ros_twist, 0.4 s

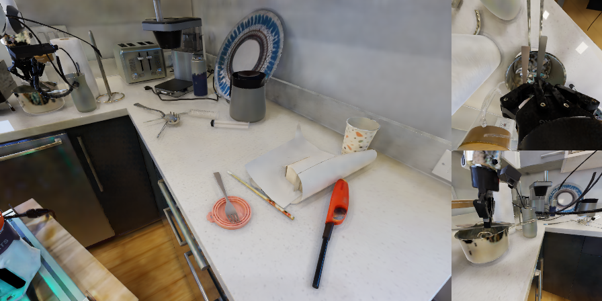R 394 642 120, -2 18 -98, -100 -8 0, 11. Camera 71 -605 410, 68 47 -56, 56 -83 -2

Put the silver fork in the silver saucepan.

twist: {linear: {x: -0.001, y: 0.001, z: -0.001}, angular: {x: 0.00, y: 0.00, z: 0.00}}
gripper: {position: 0.023}
